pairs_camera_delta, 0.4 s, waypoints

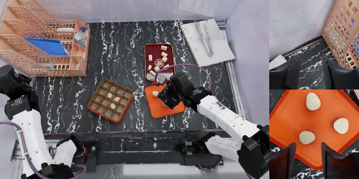R 167 48 859, -39 2 92, 58 -77 26, 46. L -495 -27 702, -78 -29 55, 45 -88 17, 40. Camera 894, -1 -34 -94

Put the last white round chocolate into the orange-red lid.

R: position x=+67 y=-17 z=-45 rotation rx=-1.2 ry=-0.2 rz=-0.2 grip=-1 | L: position x=+0 y=+0 z=+0 grip=+1
